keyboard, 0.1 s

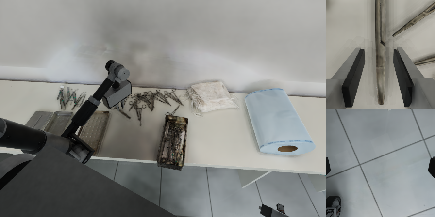R 559 933 97, 14 94 31, 90 1 -43, 82. L -230 678 567, -8 99 6, 65 0 76, 24. Base. Head 25 50. Camera 723, 1 77 64, 100 -2 0

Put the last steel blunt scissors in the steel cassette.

L> d3 f5 s2 k1 l1 x2
